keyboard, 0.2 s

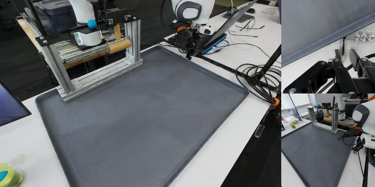R 316 464 778, -1 100 0, -23 0 97, 23. Camera 487, 1 72 69, 100 -1 0

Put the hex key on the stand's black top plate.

> f5 x1
